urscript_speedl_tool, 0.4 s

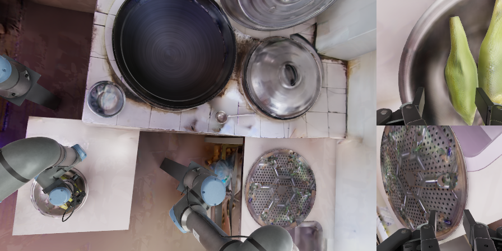R 736 1132 -535, 46 74 49, -52 67 -53, 34. L -215 1475 -248, -1 100 2, -70 0 -71, 62. Camera 1551, 28 96 4, 96 -28 0

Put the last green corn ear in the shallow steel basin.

speedl(in_tool([0.000, 0.000, 0.000, 0.00, 0.00, 0.00]), a=5) # right
rq_move(154) # right
speedl(in_tool([-0.004, 0.000, -0.218, 0.00, 0.00, 0.00]), a=5) # left
rq_move(75) # left
